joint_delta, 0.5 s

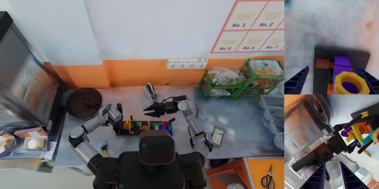R joints -45 -40 16 -89 -108 71 -28, 417 -2 235, 9 93 -37, -54 -26 -80, 29. L joints -65 61 -60 -99 80 85 -57, 369 214 52, -5 4 -100, 100 7 -4, 92. Camera -100 49 1320, 53 -3 -85, -5 -100 1

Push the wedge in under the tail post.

R500500500500500500500501 L511489493519494486518501
